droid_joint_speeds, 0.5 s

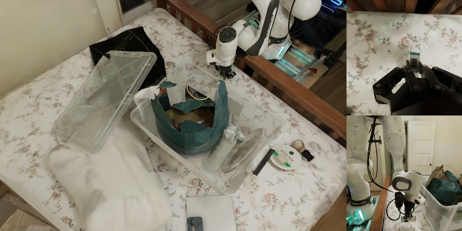R joints -14 12 3 -163 -9 165 -4, 292 -50 64, -18 0 -98, -5 100 1, 24. Camera 1008 339 1123, -30 -33 -89, -74 67 0

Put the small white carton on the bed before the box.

[0.07, 0.15, -0.07, 0.05, 0.00, 0.11, 0.01, 0.74]
